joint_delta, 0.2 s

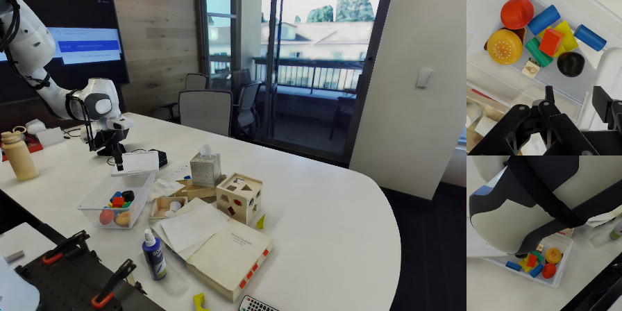R joints 48 34 -16 -116 18 145 48, 504 309 203, -4 1 -100, 52 86 -1, 46. Camera 8 -525 666, 77 45 -45, 50 -87 -1

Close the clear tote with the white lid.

R458550548604453436330501
